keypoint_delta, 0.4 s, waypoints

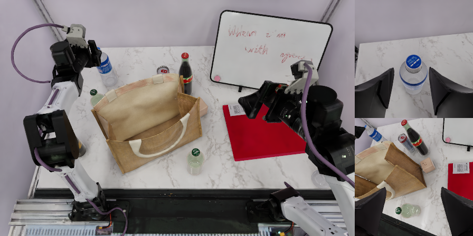R 188 598 383, -40 33 86, 86 45 23, 85. L -354 744 711, 13 24 96, 99 -1 -14, 54. Camera 970, -3 87 48, 100 4 0

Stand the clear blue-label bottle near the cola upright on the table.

R500500500 L508527531499498500499497500
